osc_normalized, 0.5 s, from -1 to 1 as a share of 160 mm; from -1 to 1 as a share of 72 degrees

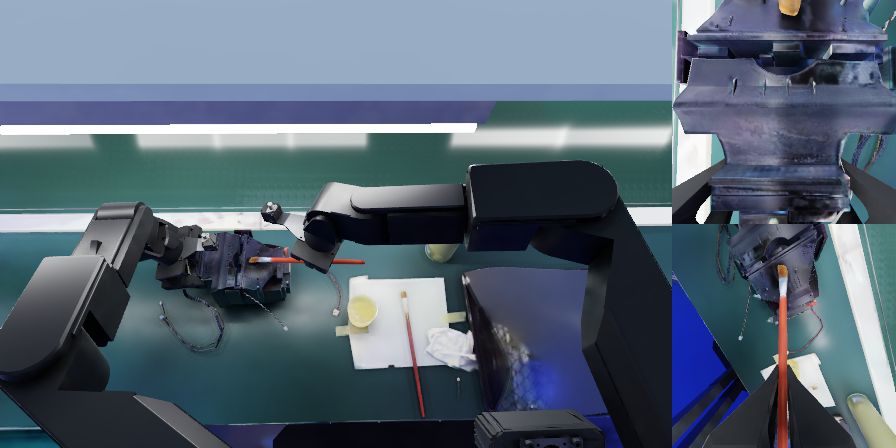R 398 183 186, -6 19 -98, 90 -42 -14, 8. L 444 408 59, 0 -45 -89, -100 1 0, 77. Camera 95 177 896, 47 -5 -88, -4 -100 4

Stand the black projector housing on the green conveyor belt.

[-0.075, -0.243, 0.153, 0.020, -0.011, -0.007, 1.00, -0.010, 0.002, 0.065, -0.021, -0.001, 0.004, 0.28]
